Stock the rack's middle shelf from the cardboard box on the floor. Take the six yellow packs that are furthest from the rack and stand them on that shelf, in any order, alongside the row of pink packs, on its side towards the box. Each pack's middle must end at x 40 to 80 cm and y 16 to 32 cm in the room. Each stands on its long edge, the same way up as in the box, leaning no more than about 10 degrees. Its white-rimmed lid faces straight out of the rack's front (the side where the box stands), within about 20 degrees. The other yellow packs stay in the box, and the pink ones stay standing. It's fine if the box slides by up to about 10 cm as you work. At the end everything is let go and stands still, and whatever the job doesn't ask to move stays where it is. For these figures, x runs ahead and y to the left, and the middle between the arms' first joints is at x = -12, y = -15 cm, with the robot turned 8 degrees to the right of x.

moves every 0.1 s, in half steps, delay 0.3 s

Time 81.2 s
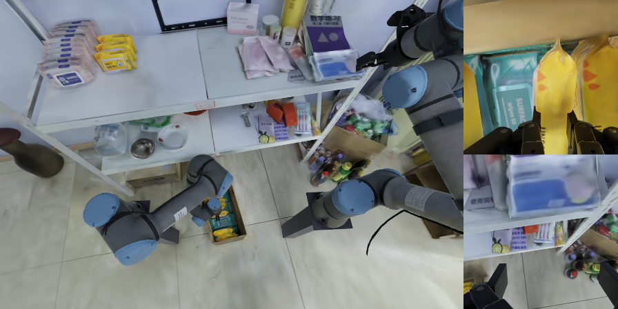C563 R608630396499587549600499505087 L466893327500600500483500599024

hold
hold
hold
hold
L500494500
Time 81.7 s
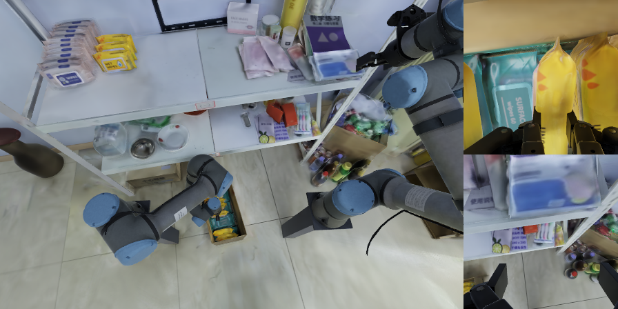C563 R608630396499587549600499505087 L466893326500600500483500599024

L500486500
L500476500
L501470503
L503478503
L503490503
L503498503
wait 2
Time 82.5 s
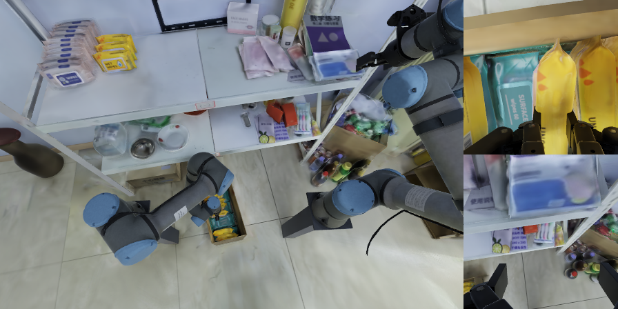C563 R608630396499587549600499505087 L466888326500600500483500599024

L503482503
L506440506
L508386507
L507346504
L503334499
L497350495
L496396494
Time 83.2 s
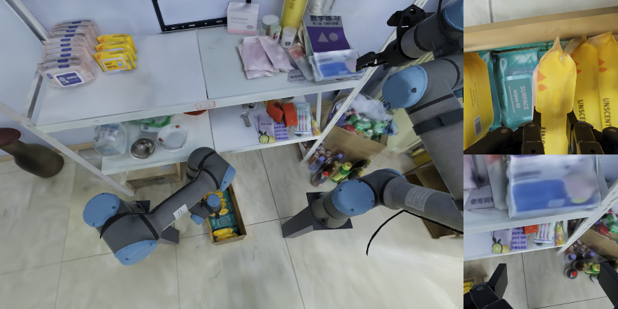C563 R608630396499587549600499505087 L467875327500600500483500599023

L499450497
L501488498
hold
hold
hold
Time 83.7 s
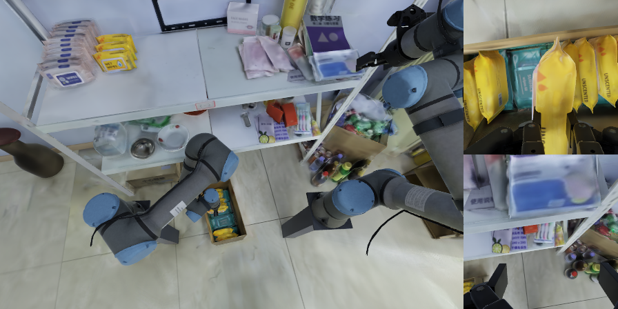C563 R608630396499587549600499505087 L466850326500600500483500599023

L503498503
L513492513
L525484525
L542472539
L552460552
L563446564
L570434573
L581418580
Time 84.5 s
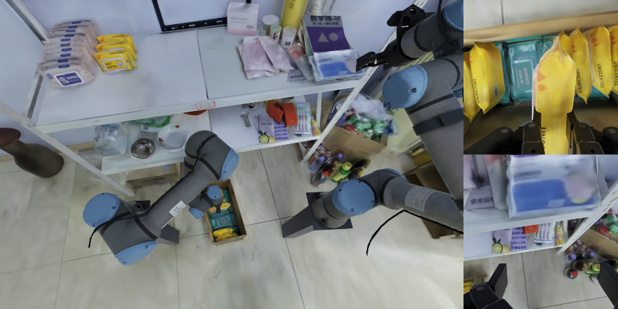C563 R608630396499587549600499505087 L471847331500600500483500599023

L586400584
L589380585
L589362585
L587344585
L583324579
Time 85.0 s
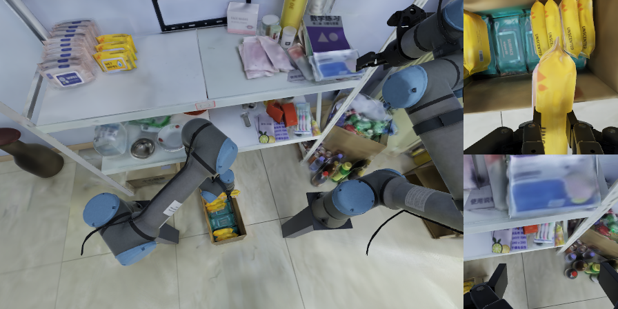C563 R608630396499587549600499505087 L489829348500600500483500599023

L575306570
L566290560
L553278550502498501490
L541266535
L527258520
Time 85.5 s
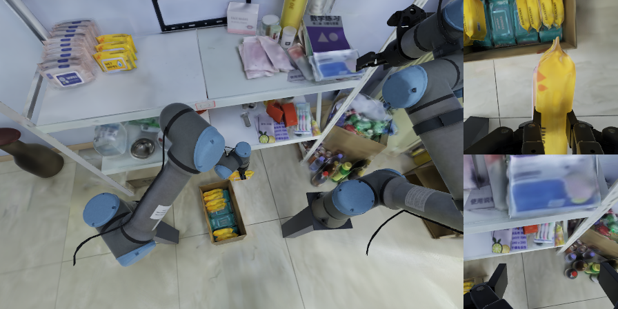C563 R608630396499587549600499505087 L507790366500600499483501599023

L511256506
L495256490
L479260476
L467266461
L453278450
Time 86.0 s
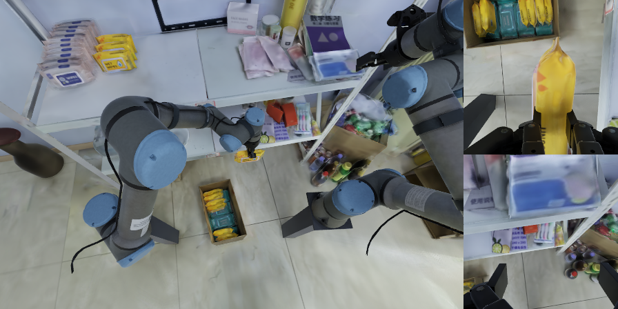C563 R608630396499587549600499505087 L514736371499600500482500598023

L444290441501498498490
L434308433
L430326427
L428346427
L429366429
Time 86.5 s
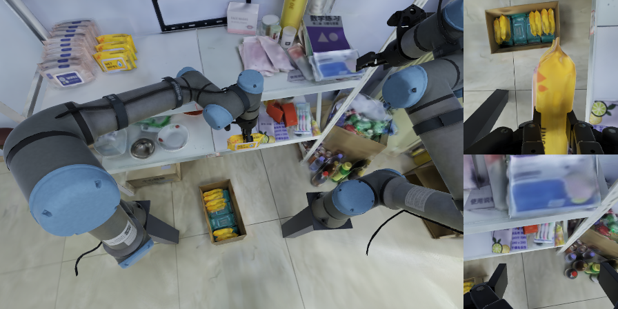C563 R608630396499587549600499505087 L504685361500600500482500598023

L434388433
L440410440
L452430450
L462448462
L478468478
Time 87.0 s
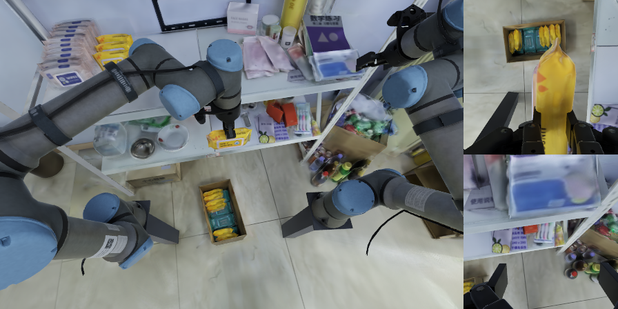C563 R608630396499587549600499505087 L488653344500600500482500598023

L491486490
L498496499
hold
hold
hold
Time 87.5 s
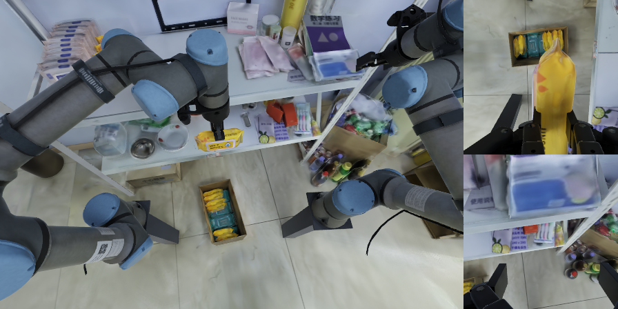C563 R608630396499587549600499505087 L482644338500600500482500598023

L497500509
L491500539
L479502581
L463504627
L441506662
L415506689
L384508706
L351512714
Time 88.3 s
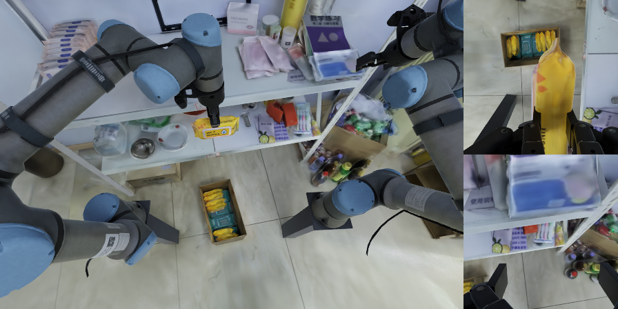C563 R608630396499587549600499505087 L476644358500600500482500598023

L319516711
L289518699
L264520680
L249522654
L247522623
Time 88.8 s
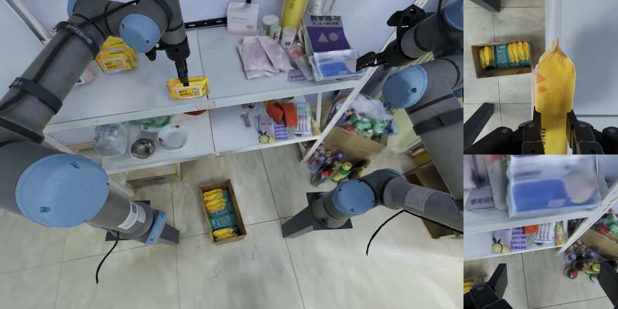C563 R608630396499587549600499505087 L445647401500600500482500598024

L255522592
L276520563
L309518539
L353514522
L409510512
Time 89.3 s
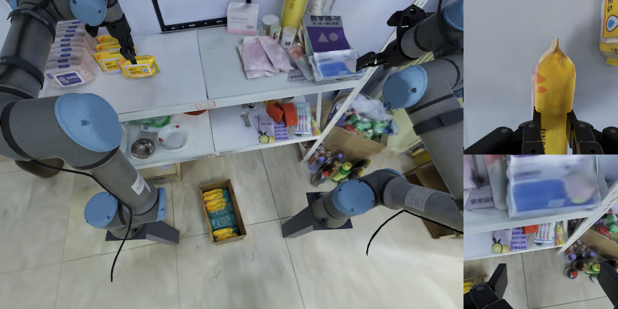C563 R608630396499587549600499505087 L389651432500600500482500598023

L460504505
L490502503
hold
hold
hold
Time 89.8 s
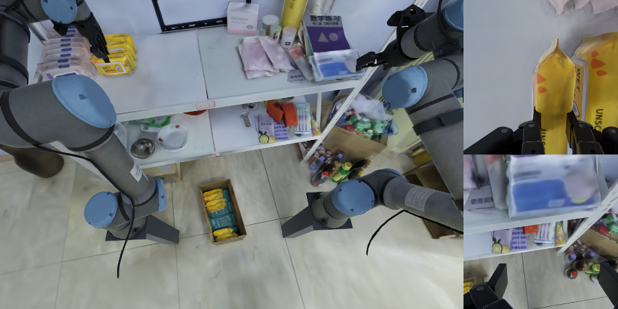C563 R608630396499587549600499505087 L364654436500600500482500598023

hold
L498508499
L500516500
L501520498
L501518498
L501514498
L500512500
L500506500500500500518
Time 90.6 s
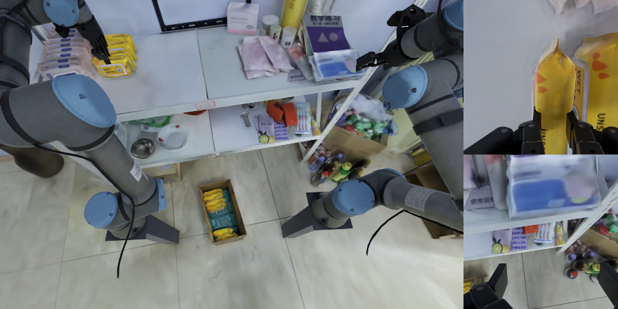C563 R608630396499587549600499505087 L364657436500600500482500598023

L501504498500500500518
L501502498500500500518
L501502498500500500510
hold
hold
